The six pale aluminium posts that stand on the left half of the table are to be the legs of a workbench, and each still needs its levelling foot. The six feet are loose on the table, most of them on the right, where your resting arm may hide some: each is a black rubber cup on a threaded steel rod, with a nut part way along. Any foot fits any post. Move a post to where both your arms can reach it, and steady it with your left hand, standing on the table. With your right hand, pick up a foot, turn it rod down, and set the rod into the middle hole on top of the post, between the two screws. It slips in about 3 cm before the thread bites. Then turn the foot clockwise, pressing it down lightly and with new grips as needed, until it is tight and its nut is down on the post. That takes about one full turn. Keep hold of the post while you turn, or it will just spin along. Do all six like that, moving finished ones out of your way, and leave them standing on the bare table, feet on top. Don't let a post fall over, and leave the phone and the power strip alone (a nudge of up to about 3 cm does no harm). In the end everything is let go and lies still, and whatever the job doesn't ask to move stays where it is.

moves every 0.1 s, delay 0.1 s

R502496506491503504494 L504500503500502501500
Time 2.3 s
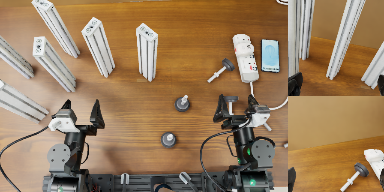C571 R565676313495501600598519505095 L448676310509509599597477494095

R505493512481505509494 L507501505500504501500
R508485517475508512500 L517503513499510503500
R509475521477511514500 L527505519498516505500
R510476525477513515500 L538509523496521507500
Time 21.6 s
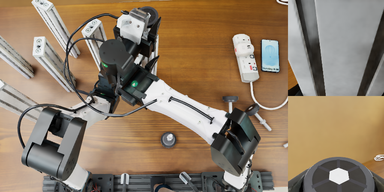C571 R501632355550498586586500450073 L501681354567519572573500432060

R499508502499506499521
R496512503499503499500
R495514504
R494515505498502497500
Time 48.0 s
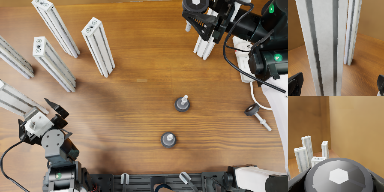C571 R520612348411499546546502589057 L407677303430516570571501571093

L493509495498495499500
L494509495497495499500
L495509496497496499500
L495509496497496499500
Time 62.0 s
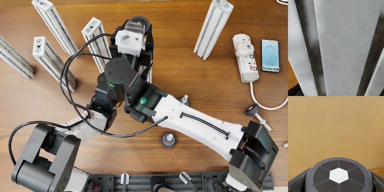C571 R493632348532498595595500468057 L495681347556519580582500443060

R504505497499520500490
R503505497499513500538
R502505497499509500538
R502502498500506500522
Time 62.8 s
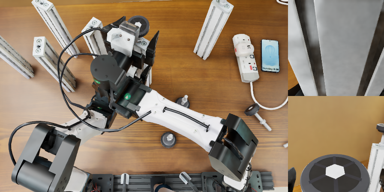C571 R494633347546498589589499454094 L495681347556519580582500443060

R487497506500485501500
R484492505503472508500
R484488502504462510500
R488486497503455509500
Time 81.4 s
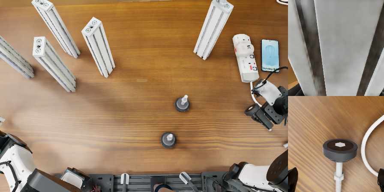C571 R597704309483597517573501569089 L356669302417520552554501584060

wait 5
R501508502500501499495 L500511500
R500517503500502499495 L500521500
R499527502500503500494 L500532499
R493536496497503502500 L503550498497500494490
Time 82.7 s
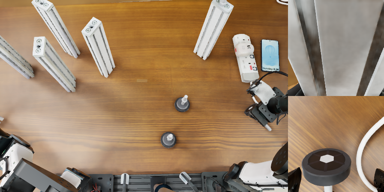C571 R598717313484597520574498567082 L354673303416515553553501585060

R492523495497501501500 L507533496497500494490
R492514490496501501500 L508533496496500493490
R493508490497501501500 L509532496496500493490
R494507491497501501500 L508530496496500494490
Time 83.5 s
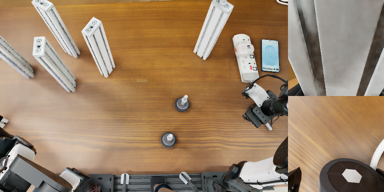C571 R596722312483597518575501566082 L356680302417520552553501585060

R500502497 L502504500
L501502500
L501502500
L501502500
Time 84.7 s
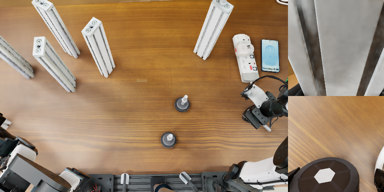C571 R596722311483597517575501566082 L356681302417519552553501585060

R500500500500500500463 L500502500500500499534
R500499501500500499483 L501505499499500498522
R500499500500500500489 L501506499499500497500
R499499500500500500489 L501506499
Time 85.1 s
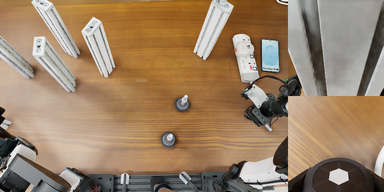C571 R596722311484597517575501566057 L356680302417518552553501585093

R499499500500500500489 L501504500
R499488500 L507502496
R499477500 L514501491
R497453506503499501490 L535502487500503500500
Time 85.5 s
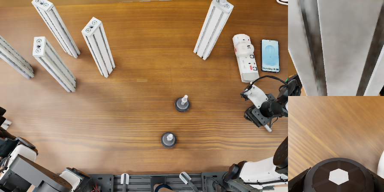C571 R594722308481597513575506566057 L357679301417518552553501585093

R499432518509499500490 L551506486499507499500
R489420530516498504490 L565507505499518499500
R474420534519497510490 L573504527500529500500
R460424536521496517490 L577506541499537499500
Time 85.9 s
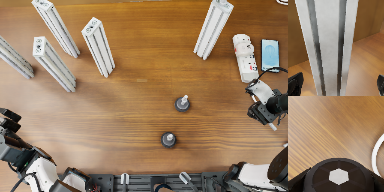C571 R590702311476596517573506568057 L376679300424518563564501577093

R452426537523495520490 L578508544499540499500
R448424537523495523490 L578508545499541499500
R445422535523495524490 L579510544498542499500
R444420534523495525490 L575511540497540498500
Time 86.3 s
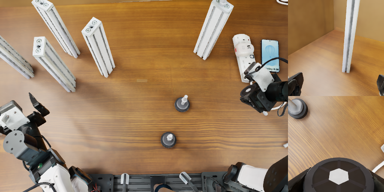C571 R575683321458585531567507574057 L400678314457517589590501544093

R443418531523495526490 L571511536497538498500
R442416529522495528490 L555508527498529499500
R442415527521495528490 L539505520499521500500
R442414525520495529490 L521500511500512500500
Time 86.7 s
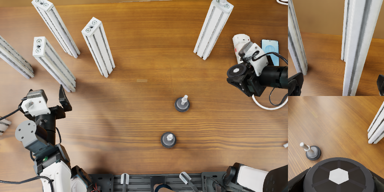C571 R558664331438566543561505579057 L419680323488519597599500512093

R442413521518494529490 L511499506500507500500
R442413517516493529490 L506497504501505501500
R443413514515493529490 L504496504501504501500
R445415510512492529490 L504497504501503501500
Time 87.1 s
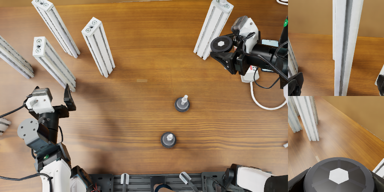C571 R540642343423537552555497584057 L421680324492519598600500508093

R446418507509491529490 L503497503
R451428504505491527490 L502497503
R456439506501492524490 L501496502
R474465505495495516490 L500497502
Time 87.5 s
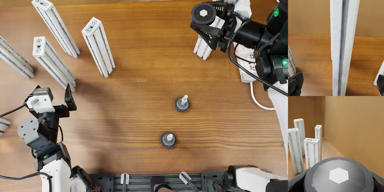C571 R523617347412504547547492588057 L422680324493519598600500507093

R489482504493498509490 L500497501
R500485501497500505490
R501482500501501503490
R501483499503501502490
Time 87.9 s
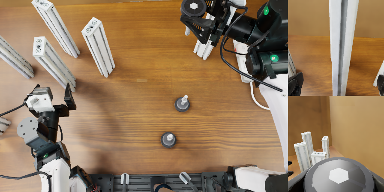C571 R520617348411502545545503589057 L422680325494518598600501506093

R501483499504501501490
R500484499504500501490
R500488499503500500490
R500494500
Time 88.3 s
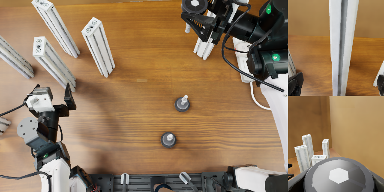C571 R520614348411500545545503589057 L422680325494518598600501506093

hold
hold
R500502501
R500502501
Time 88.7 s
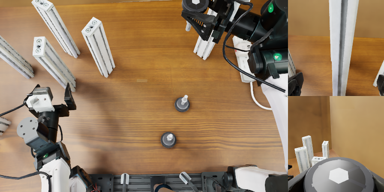C571 R520612348411500545545502589057 L422680325494518598600501506093

hold
hold
L500501511499500500478
L499501522499500499478
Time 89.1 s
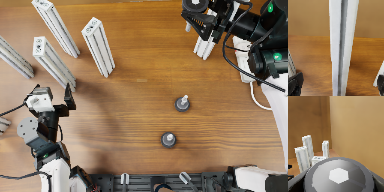C571 R520613348411500545545502589057 L422680325495518598600501505082

L497501531499499499489
L494502532499496500500
L494502532500495499500
L492501531500495499500
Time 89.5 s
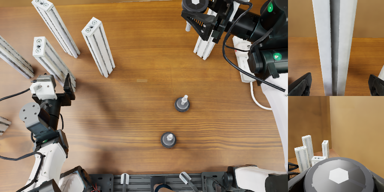C571 R520613348411500545545502589057 L423680337498519598600501501072

L492503519499495498500
L493502507500495499500
L494500501501496499500
L495501500500496499500
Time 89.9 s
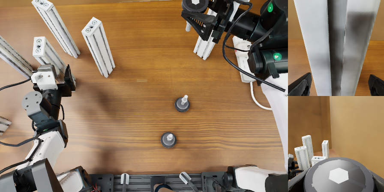C571 R520613348411500545545502589057 L422681342497519598600501503072

L496502499499497499500
L496501499500497499500
L497501499
L498501499
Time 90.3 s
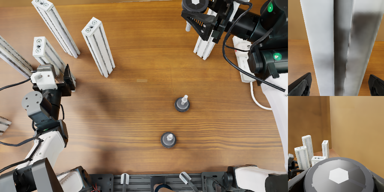C571 R520613348411500545545502589057 L422681342495519598600501505072

hold
hold
hold
hold
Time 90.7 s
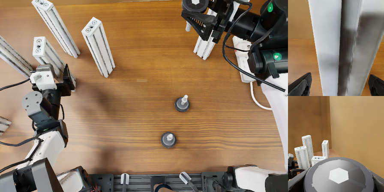C571 R520613348411500545545502589057 L421681342494519598600500506072

L501502499
L501502499
L501503499499500500460
L501503499499500500460
L501503499499500500463
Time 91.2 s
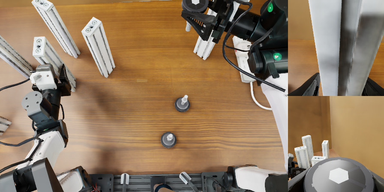C571 R520613348411500545545502589057 L421680342494519598600500506033

L500502499499500500481
L500502499499500499484
L500502499499500500484
L500502499499500500484
L500492499
L500481499
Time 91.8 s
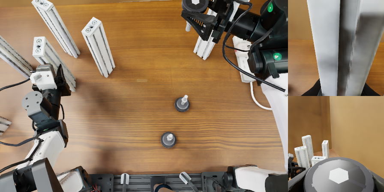C571 R520613348411500545545502589057 L421680342494520598600500506030

L500465500
L499450503503500500490
L500443498507500502490
L501436493511500503490
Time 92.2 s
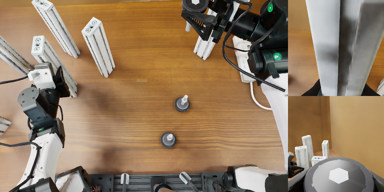C571 R520613348411500545545502589057 L422680340494531595600497507030

L515437482514504504490
L528438474516508505490
L550444480517516504490
L569459488514523503490
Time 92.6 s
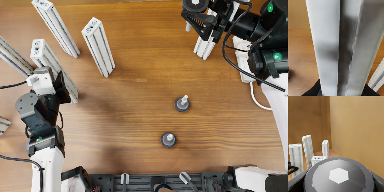C571 R520613348411500545545502589057 L429670331498527596600499503030

L578474500509528501490
L579480506507528500490
L576477513508525499490
L574474519508523499490
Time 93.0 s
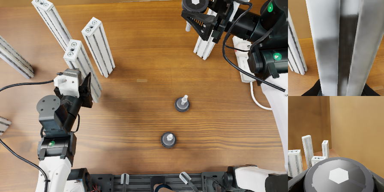C571 R520613348411500545545502589057 L456672331529528592596498471030

L570469525509520498490
L568460530511517497490
L563454534514514496490
L559455534514511496490
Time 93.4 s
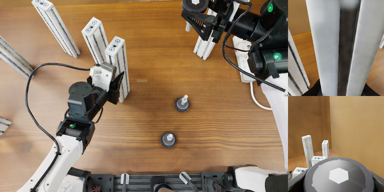C571 R520613348411500545545502589057 L478676336547532582587497451030

L543466529513507496490
L530475523512504495490
L515482517511501495490
L508485514511500495490
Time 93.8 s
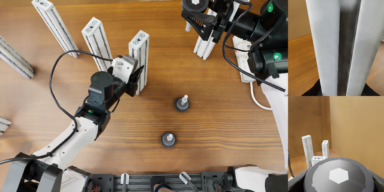C571 R520613348411500545545502589057 L492680342555530578582498443030

R488501499500492500490 L504487510510500495490
R475503499500484500490 L502494505508500496490
R461507496500474500490 L502498503506501497490
R453511491500467501490 L501498503505501498490
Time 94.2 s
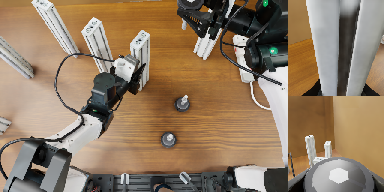C571 R513614350406500535535503593057 L493680344555523580582500443030

R457510486502467501490 L501500502503501498490
R464509482501469501490 L501503501
R480503483501479500490 L501502500
R491498486502487500490
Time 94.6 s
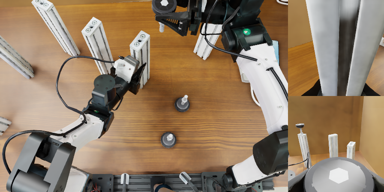C571 R501618349400500509509504599057 L493681345555520581582500443030

R499496490502493501490
R500497493502496501490
R500500495500497500490
R500502496
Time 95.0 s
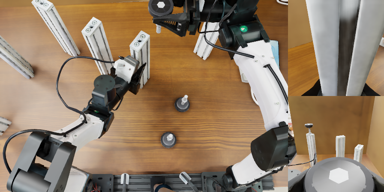C571 R500617347400499502502501600057 L493681345555520581582501443030

R500501497 L501502499
L502502499
L502502499
L502502499
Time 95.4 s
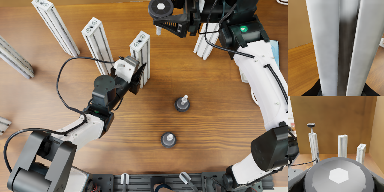C571 R500617346400499501501502600057 L493681345556519581582501443030

L501501499
R491503499500497500490 L501501499
R483505498500494500490 L501501499
R474507498500491500490 L502501499
R471509498501490500490 L502501499
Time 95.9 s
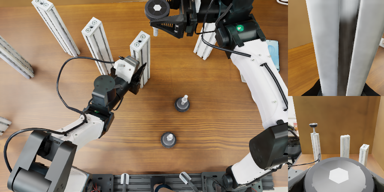C571 R497618346400499497497503600057 L493681345556519581582501443030

R475509498501491500490
R479509497501492500490
R488509498502495501490
R493510499502497501490
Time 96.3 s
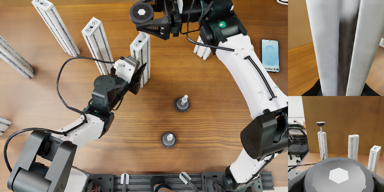C571 R488621345401499486486502599057 L493681345556519581582501443030

R498513500
R498520500496499499490
R498520501495499498490
R498516501495500498490
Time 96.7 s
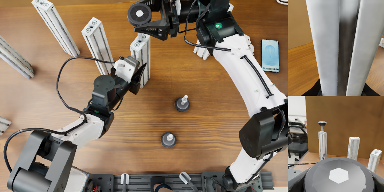C571 R487622345401498485485498599057 L493681345556519580582501443030

R498513501496500499490
R498512501497500499490
R498512501496500499490
R499512501495500498490
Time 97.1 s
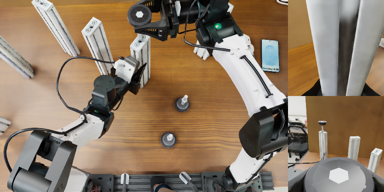C571 R487623345401498485485498599057 L493681345556519580582501442030

R499510501496500499490
R499506501
R499504501
R500503501
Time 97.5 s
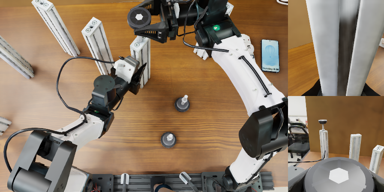C571 R487625344401499485485501599057 L493681345556519580582501442030

R500502501
hold
hold
hold
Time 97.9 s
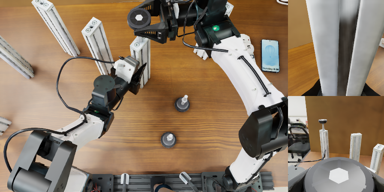C571 R487625345401499485485502599057 L493681345556519580582501442030

hold
hold
R500502500
R500504500
R500507500
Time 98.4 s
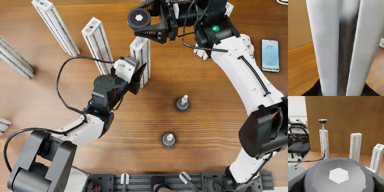C571 R487626345401499485485502599057 L493681345556519580582501443030

R500508500499500499490
R501506500
R501506499
R500508499
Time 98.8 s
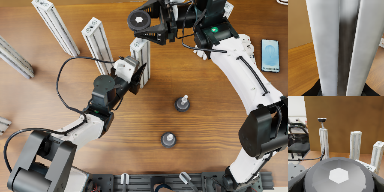C571 R487628345401499485485503599057 L493681345556519580582500443030

R501508499
R501507499
R501508499
R501508499
